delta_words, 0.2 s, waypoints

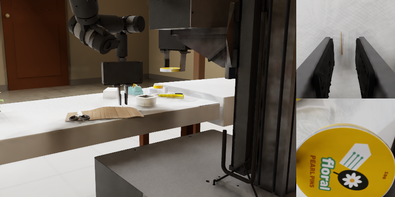R 111 115 1285, -1 100 0, 64 1 -77, 85. L -102 243 1200, 0 100 0, 95 0 30, 17. Camera 265, 0 19 98, 100 0 0

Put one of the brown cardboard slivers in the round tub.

R left 2 down 1 near 1 tipaway 0 close 11 L down 2 tipaway 0 close 2
